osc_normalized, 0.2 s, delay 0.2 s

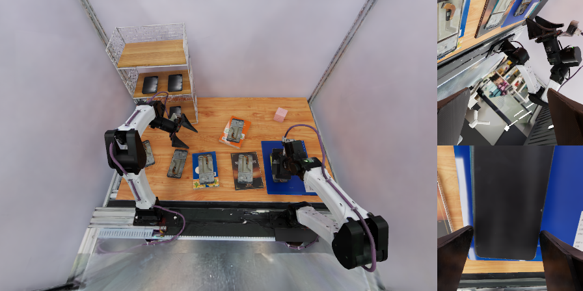R 214 -286 81, 47 -5 -88, -3 -100 4, 76. L 324 157 189, -7 -84 -55, 49 -51 71, 84. Camera -114 11 864, 51 2 -86, 2 -100 -1

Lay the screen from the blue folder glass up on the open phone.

[-0.010, -0.009, -0.074, -0.001, 0.003, -0.012, -0.45, 0.000, 0.000, 0.000, 0.000, 0.000, 0.000, -1.00]
